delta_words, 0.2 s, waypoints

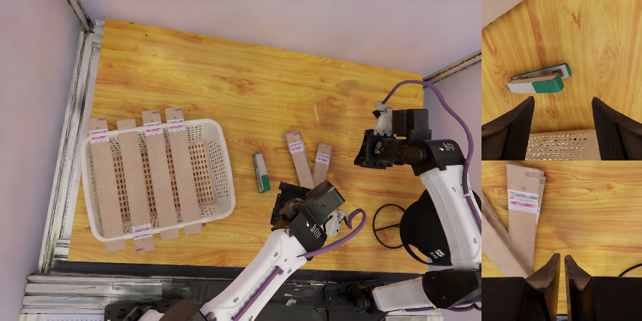R 485 708 108, 2 97 22, 100 -1 -4, 4. L 247 710 -3, 33 93 15, -20 23 -95, 57. Camera 827, 19 97 14, 98 -19 0

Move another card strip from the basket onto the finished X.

R right 0 tipaway 0 open 1 L left 30 up 14 away 2 tipnear 1 ccw 16 tipright 3 open 1
